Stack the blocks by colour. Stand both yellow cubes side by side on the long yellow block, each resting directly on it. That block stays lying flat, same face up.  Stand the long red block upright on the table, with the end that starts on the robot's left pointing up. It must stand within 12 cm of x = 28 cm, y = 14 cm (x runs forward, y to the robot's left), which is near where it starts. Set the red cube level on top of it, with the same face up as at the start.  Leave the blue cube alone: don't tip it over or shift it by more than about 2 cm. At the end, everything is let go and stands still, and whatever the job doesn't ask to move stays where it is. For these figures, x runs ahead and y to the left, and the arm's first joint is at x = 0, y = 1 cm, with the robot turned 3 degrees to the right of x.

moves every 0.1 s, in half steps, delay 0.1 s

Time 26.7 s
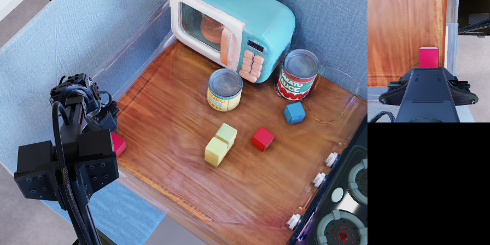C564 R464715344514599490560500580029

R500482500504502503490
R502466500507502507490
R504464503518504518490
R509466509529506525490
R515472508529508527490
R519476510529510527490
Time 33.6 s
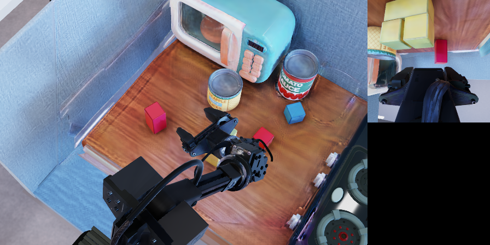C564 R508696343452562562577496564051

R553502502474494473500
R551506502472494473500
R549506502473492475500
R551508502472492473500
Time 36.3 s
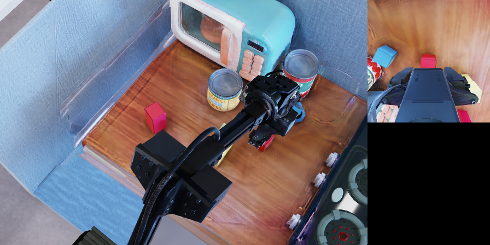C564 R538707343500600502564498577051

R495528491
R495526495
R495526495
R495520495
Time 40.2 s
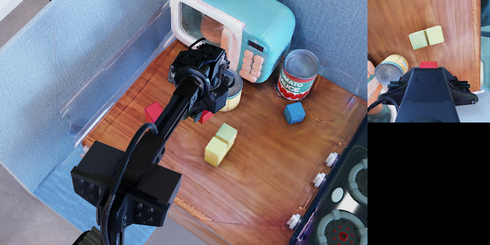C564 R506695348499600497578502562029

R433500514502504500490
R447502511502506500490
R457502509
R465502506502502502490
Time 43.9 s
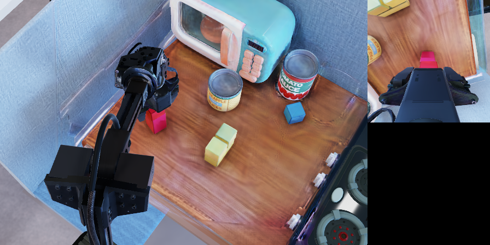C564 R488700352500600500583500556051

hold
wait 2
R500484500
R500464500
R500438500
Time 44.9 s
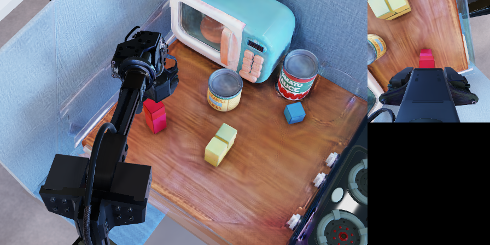C564 R488691351499600497583502556051

R502494502
R500494502
R500496502
R500496500
hold
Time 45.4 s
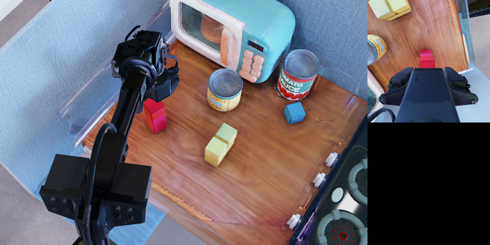C564 R488691351499600497583502556051

hold
hold
hold
hold
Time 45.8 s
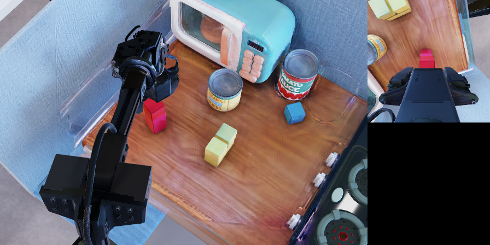C564 R488691351499600497583502556051

hold
hold
hold
hold
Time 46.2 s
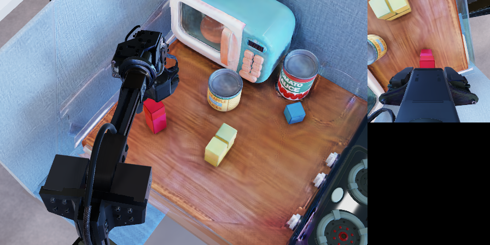C564 R488690351499600497583502556051

hold
hold
hold
hold
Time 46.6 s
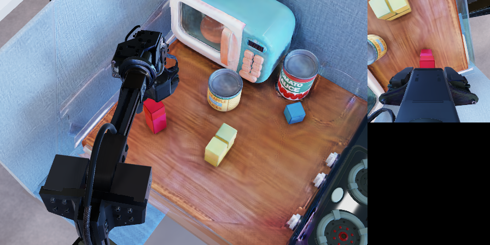C564 R488690351499600497583502556051

done
